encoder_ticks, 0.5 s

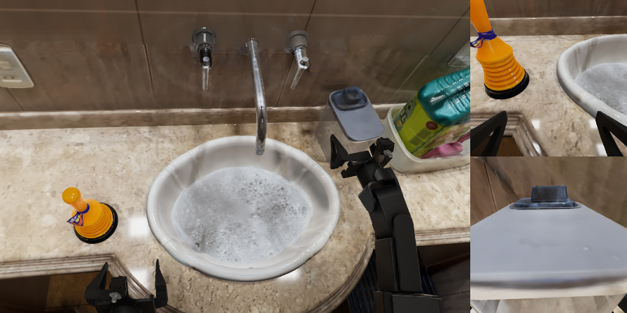R joints -42 13 2 -57 -13 16 13, 827 -264 137, 98 18 -6, 18 -98 2, 90. L joints -1 -6 2 114 6 1 -44, 558 241 63, 94 2 -35, 2 -100 0, 99. Torso joints 100. Base. Camera 429 109 794, 46 -12 -88, -6 -99 10
1569,2196,2072,1399,1901,2228,2194,90,2039,1977,2074,3346,2116,2063,1551,99,100,0,0,2048

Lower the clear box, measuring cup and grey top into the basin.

1574,2196,2068,1387,1896,2228,2192,72,2039,1977,2074,3346,2116,2063,1551,99,100,0,0,2048
